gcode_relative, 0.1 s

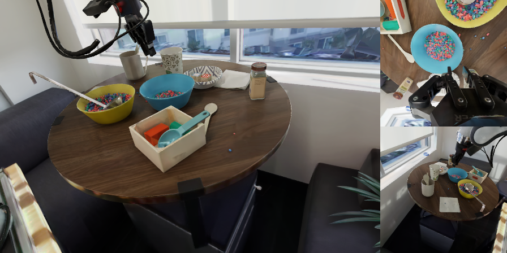R 586 -5 162, 17 -14 -98, 7 99 -12, 31. Camera 227 -583 354, 51 62 -60, 71 -70 -11

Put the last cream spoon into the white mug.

G91 G1 X-1.8 Y-14.2 Z-0.1 A-0.1 B1.2 C1.8 S30.7
